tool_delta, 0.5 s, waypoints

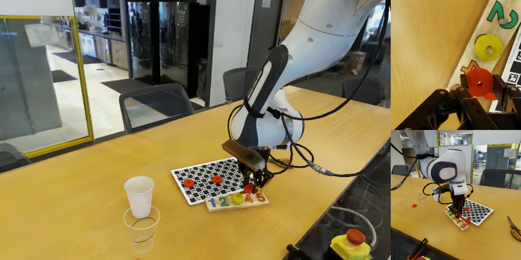R 207 525 688, -2 100 2, -59 -3 80, 37. Camera 593, 2 42 91, 100 -4 0

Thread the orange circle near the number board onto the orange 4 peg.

R498502494499500500463
